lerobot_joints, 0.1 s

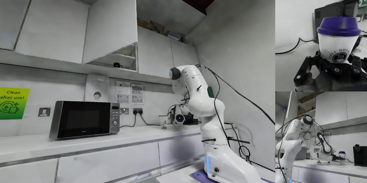R joints 4 12 -30 -138 -156 127 -6, 560 -346 73, 71 -70 -10, -70 -71 -1, 77. Camera -367 600 134, 89 -38 25, -39 -92 -3
{"j1.pos": 4.2, "j2.pos": 12.4, "j3.pos": -29.9, "j4.pos": -137.9, "j5.pos": -156.1, "j6.pos": 127.4, "j7.pos": -5.9, "grip.pos": 88}

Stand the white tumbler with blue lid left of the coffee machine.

{"j1.pos": 4.2, "j2.pos": 12.4, "j3.pos": -29.9, "j4.pos": -137.9, "j5.pos": -156.1, "j6.pos": 127.4, "j7.pos": -5.9, "grip.pos": 48}
